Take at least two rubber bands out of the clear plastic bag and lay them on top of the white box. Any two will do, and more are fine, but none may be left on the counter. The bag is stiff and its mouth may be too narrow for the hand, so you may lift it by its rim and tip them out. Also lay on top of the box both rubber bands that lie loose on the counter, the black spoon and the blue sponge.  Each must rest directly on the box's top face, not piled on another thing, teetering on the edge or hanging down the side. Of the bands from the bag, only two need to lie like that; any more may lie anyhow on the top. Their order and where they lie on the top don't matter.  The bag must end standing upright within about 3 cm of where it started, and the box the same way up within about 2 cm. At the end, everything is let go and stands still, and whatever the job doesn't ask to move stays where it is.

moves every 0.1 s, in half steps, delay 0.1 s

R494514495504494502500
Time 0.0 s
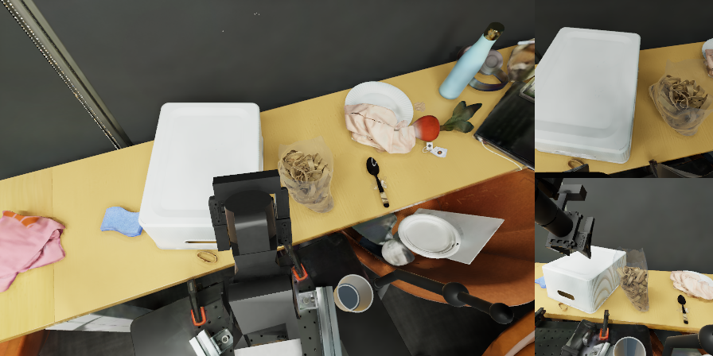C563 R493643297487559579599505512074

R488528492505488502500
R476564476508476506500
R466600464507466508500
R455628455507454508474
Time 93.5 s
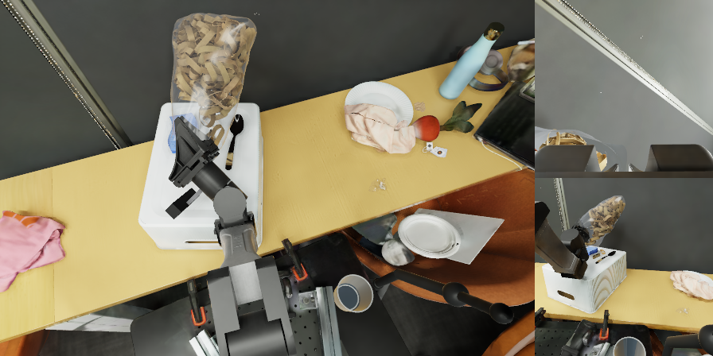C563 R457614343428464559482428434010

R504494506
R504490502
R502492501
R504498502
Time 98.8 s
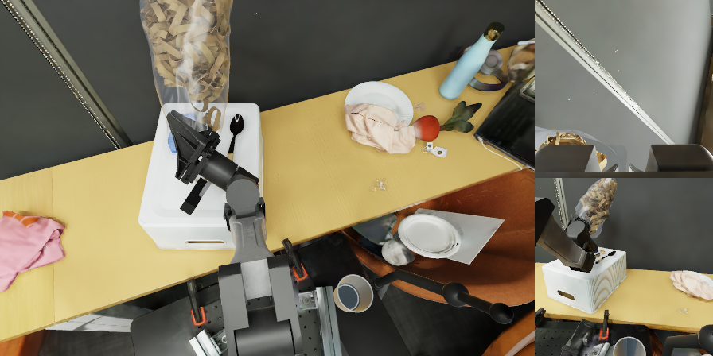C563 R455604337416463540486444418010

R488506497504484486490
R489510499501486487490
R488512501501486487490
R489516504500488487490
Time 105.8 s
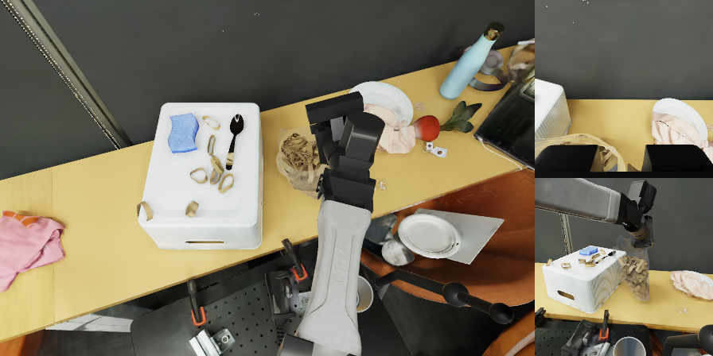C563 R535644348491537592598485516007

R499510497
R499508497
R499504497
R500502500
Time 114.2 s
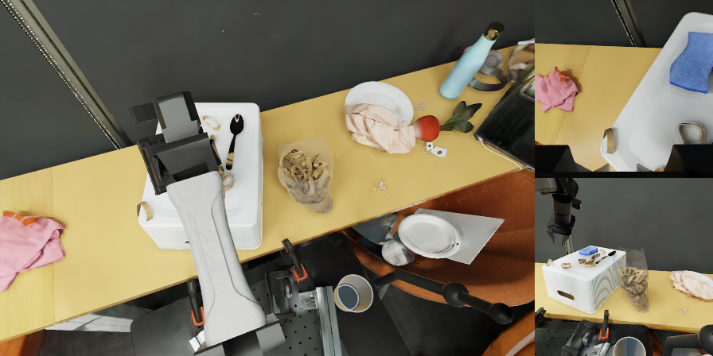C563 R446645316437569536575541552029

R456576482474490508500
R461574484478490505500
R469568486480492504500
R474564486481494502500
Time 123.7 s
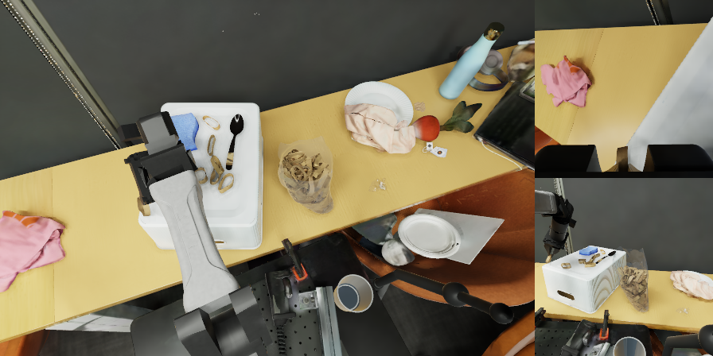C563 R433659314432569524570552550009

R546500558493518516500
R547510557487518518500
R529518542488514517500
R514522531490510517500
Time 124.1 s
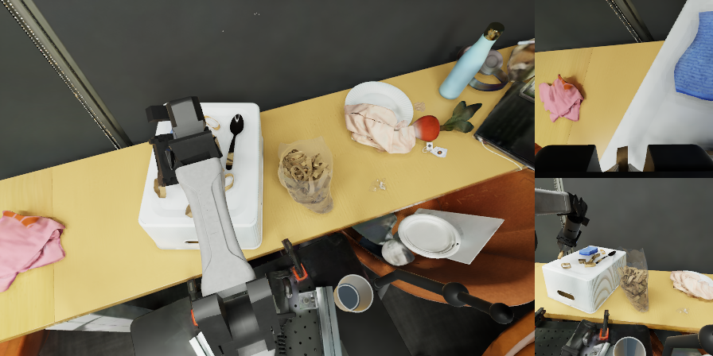C563 R442658324431565530571556543009

R500524513492506514500
R495532498491502509500
R493540486487500505500
R494532484489500504500
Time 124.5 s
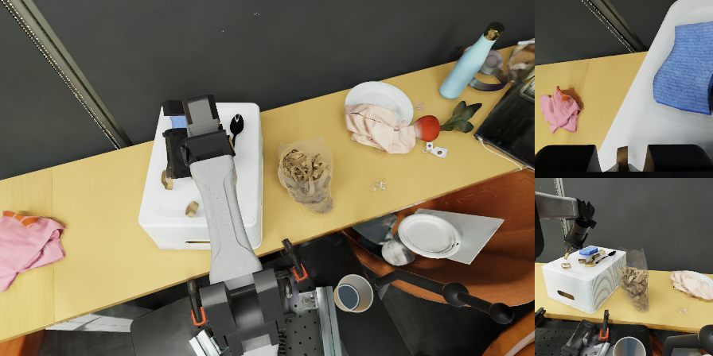C563 R443661329429562533570559540009

R494520489491500505500
R495516487491500505500
R495510487491500505500
R495510487492500503500
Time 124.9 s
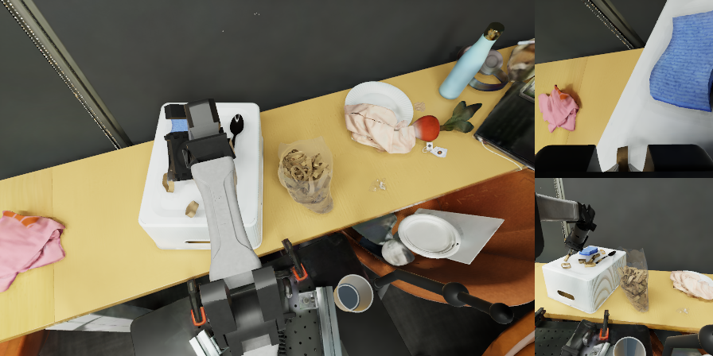C563 R443663329429562533570559540009

R494510489494500504500
R494510489494500504500
R496506489494500504500
R497498492
R497494497
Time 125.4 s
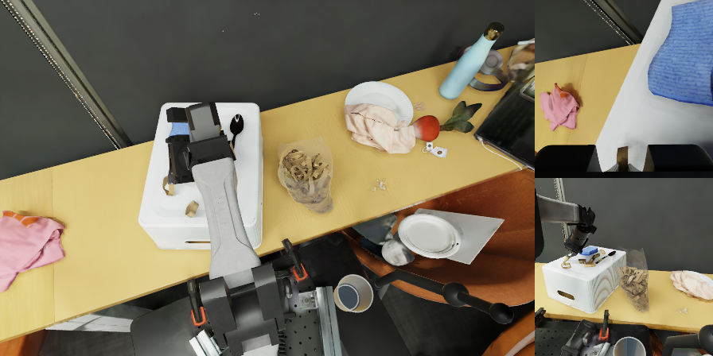C563 R443665327428562531570561538009

R499494497
R500494500
R500494500
R500494500
R500494500
R500494500
R500494500
R500494500
R500494500
R500494500
R500496500503500499521
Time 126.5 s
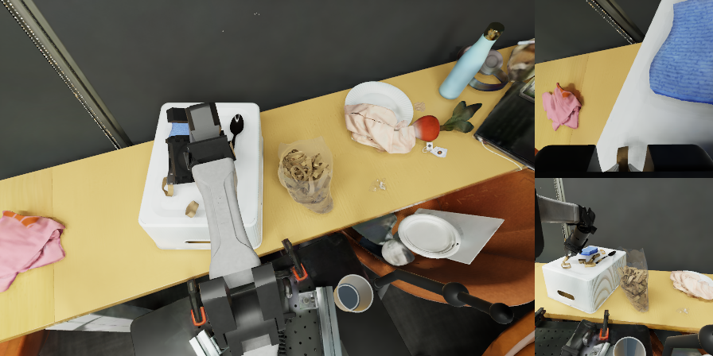C563 R443664327428562530569562537009

R500494500502500501521
R500496500502500501511
hold
hold
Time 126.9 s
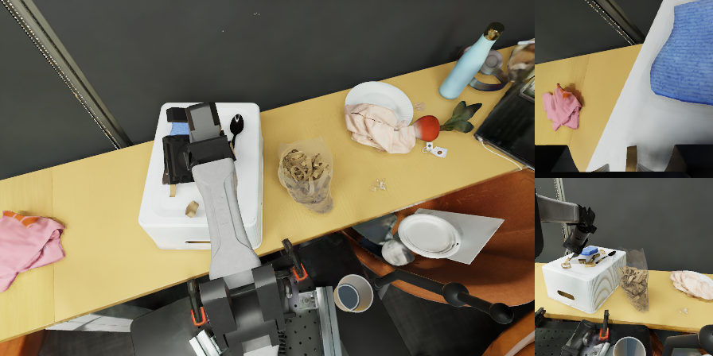C563 R443664327428562531569562538030

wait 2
R507488503
R514476508
R525452513503500499500
R533432528509500500500
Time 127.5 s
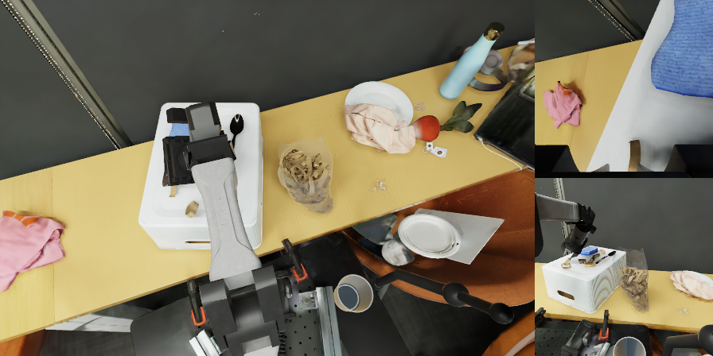C563 R443662326428563529569562536029

R538432517518506490513
R539448502522510481513
R537458477524516471518
R536440464530518468510
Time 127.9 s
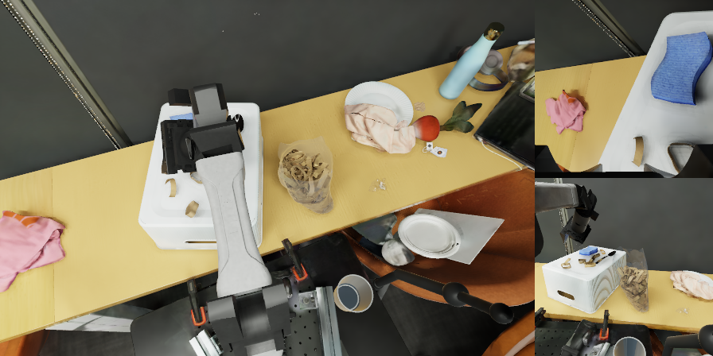C563 R449649327432563538573557537046

R529432465534518469516
R528438469531518470507
R527466479523518473511
R527486488516516474500
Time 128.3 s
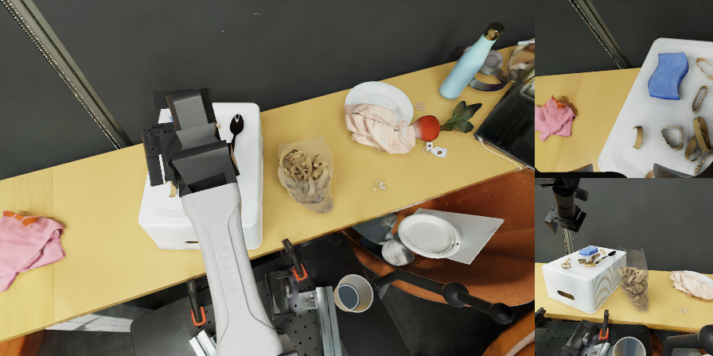C563 R453635319443562554582541540065

R522500495511514476507
R519502498509512480500
R514502498507508484500
R512498499506506487500
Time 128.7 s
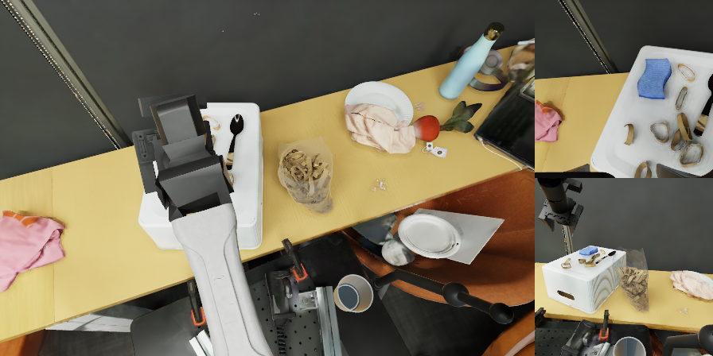C563 R456632317451562561587532537072

R508502502505504489500
R505506504502502492500
R503510503501500494500
R500510504501498494500
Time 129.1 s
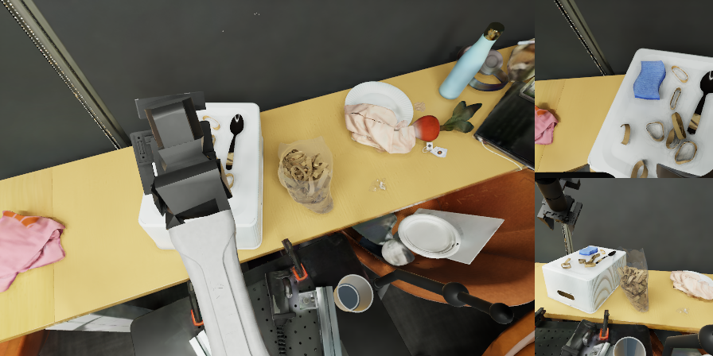C563 R457631317454562564589529536072

R500510504501498494500
R500510504501498494500
R500510504
R500508504
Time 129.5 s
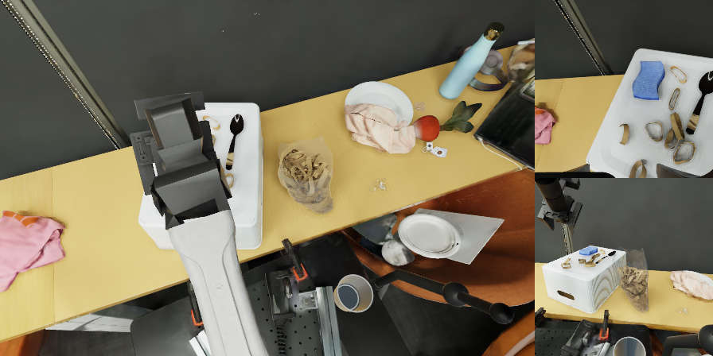C563 R457631317455562564589528536072

R500508504
R498508504
R499508502
R499506502
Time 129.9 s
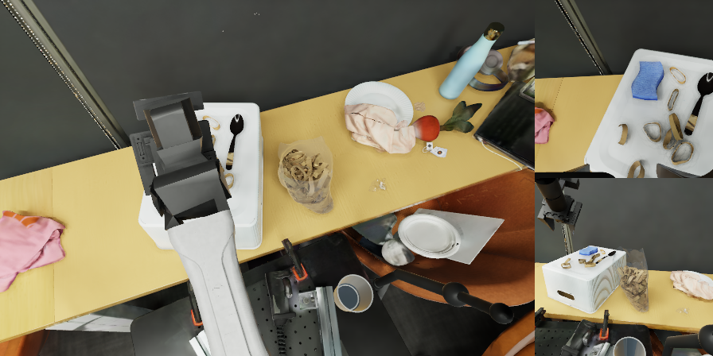C563 R457631317455562564589526537072

R499506502
R498506504
R498506504
R499506502
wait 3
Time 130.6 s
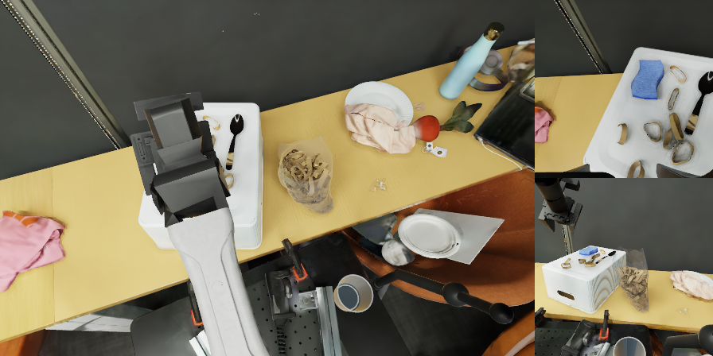C563 R457632317455563564589526537072

hold
hold
hold
hold
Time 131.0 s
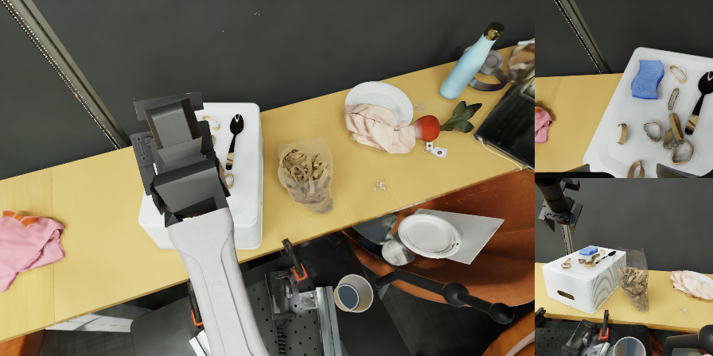C563 R457632317455563564589526537072

hold
hold
hold
hold
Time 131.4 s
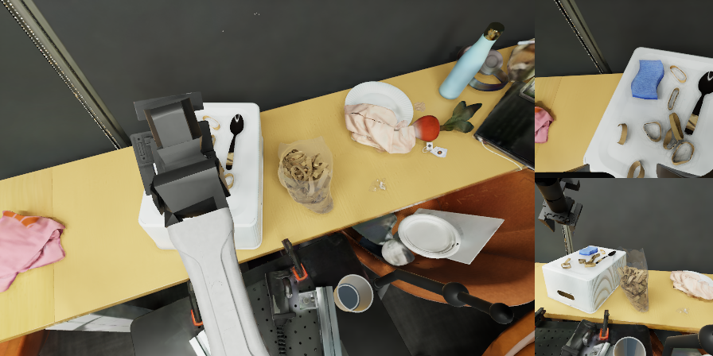C563 R457632317455563564589526537072

hold
hold
